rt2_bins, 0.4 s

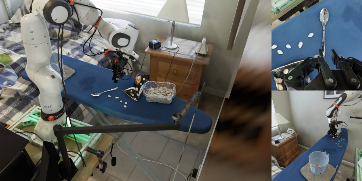R 363 -178 64, -28 24 -93, 61 79 2, 26. Camera -690 -792 914, 72 32 -61, 41 -91 0

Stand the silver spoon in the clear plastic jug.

0 126 130 123 127 128 129 179
